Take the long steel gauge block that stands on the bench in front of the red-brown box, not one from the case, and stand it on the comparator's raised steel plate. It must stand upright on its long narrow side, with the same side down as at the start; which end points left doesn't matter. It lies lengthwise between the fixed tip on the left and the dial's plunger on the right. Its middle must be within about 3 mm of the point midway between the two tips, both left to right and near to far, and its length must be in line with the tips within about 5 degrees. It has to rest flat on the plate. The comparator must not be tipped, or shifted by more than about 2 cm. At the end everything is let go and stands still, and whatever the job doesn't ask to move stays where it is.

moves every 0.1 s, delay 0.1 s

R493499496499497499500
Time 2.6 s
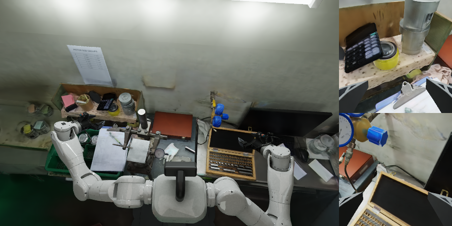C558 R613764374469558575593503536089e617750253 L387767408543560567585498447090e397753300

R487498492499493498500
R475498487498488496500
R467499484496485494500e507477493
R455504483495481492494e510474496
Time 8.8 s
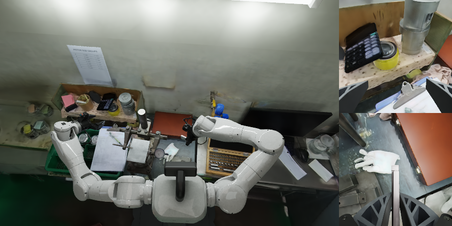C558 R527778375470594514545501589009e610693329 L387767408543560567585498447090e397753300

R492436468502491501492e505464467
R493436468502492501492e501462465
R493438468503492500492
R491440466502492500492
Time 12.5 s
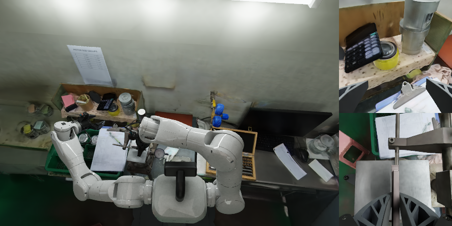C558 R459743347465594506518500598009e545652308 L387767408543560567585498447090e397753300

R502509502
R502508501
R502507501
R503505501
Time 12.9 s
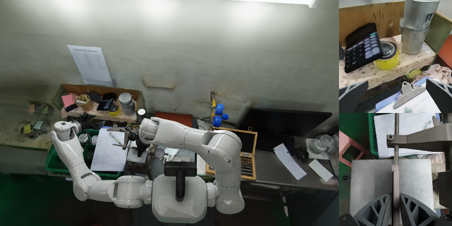C558 R459745347465594507518499598009e544653308 L387767408543560567585498447090e397753300

R503504501
R502502501
R502502501
R502502501
R501501501
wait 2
R502501500
R502501500
R502501500500500500519
R501501500500500500519
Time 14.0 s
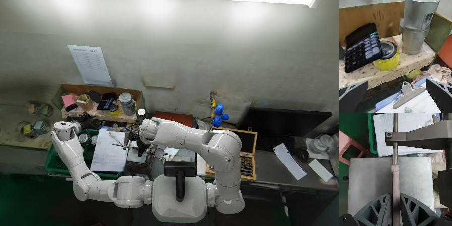C558 R460746347466594507518500598012e544653308 L387767408543560567585498447090e397753300

R500501500500500500515
hold
hold
hold
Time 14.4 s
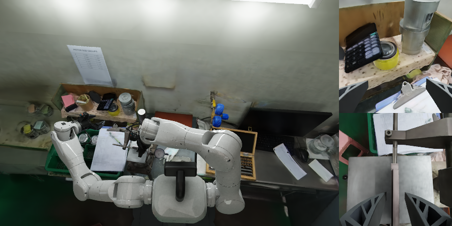C558 R460746347466594507518500598026e544653308 L387767408543560567585498447090e397753300

hold
R500490499500500500509
R500480499500500500509
R501465500501500501515
R503457499501500501511
R506455499501500501511
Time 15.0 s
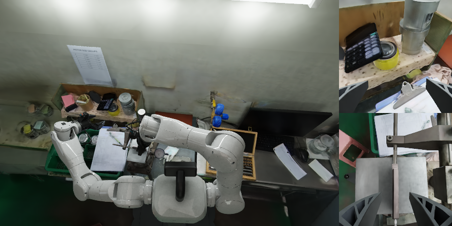C558 R462735347467594506519500598044e547651306 L387767408543560567585498447090e397753300

R509458498500499501505
R505475499
R500489500e499497489
R499498498e495498489
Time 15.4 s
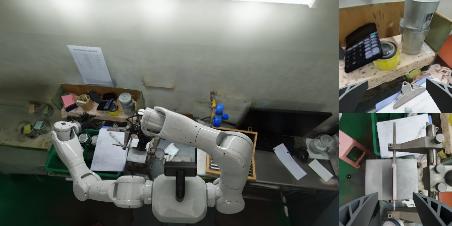C558 R464725346466594506518501598048e552650304 L387767408543560567585498447090e397753300

hold
hold
hold
hold
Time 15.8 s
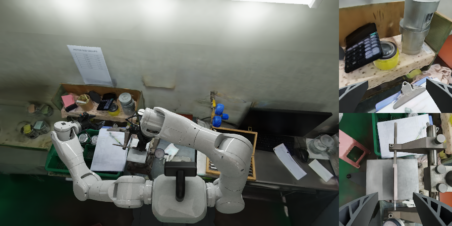C558 R464725346466594506518500598048e551650302 L387767408543560567585498447090e397753300

hold
hold
hold
hold
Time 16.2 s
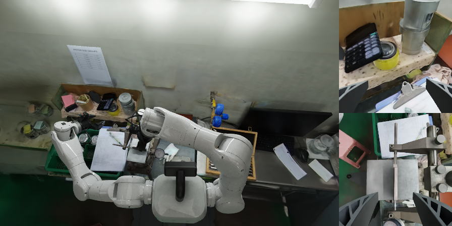C558 R464725346466594506518500598048e551650302 L387767408543560567585498447090e397753300

hold
hold
hold
hold
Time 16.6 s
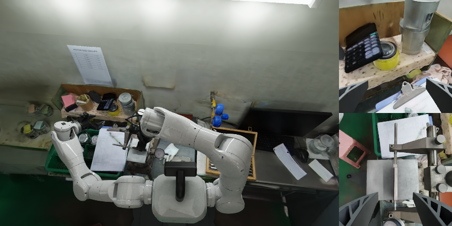C558 R464725346466594506518500598048e551650302 L387767408543560567585498447090e397753300

hold
hold
hold
hold
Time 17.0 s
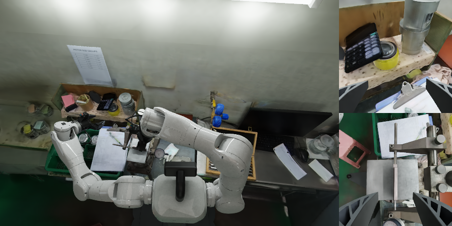C558 R464725346466594506518500598048e551650302 L387767408543560567585498447090e397753300

done
